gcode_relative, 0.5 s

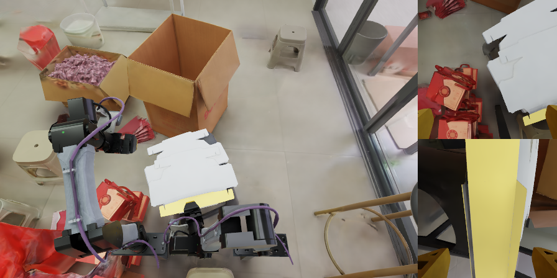R 127 38 519, 85 23 -47, 46 13 88, 65. L 269 274 808, 45 -3 -89, -6 -100 0, 92. Camera -113 -43 1435, 54 1 -84, 1 -100 -1

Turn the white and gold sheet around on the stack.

T1 G91 G1 X14.8 Y5.0 Z-8.7 A0.1 B0.0 C-0.2 S66.0
T2 G91 G1 X0.0 Y0.0 Z0.0 A0.0 B0.0 C0.0 S92.8
